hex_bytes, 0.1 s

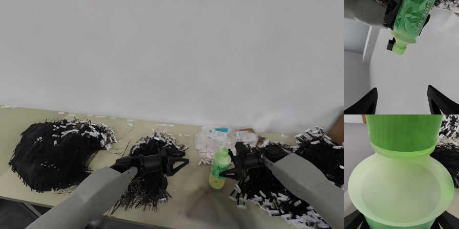R 193 590 416, -96 28 -5, -5 2 100, 62. L 44 508 399, 98 -4 18, -15 39 91, 59. Base. Camera 729, 0 61 79, 100 0 0

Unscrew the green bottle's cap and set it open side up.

7B67DA84185F8077D6C2D81580D85486F8368C954E800800800
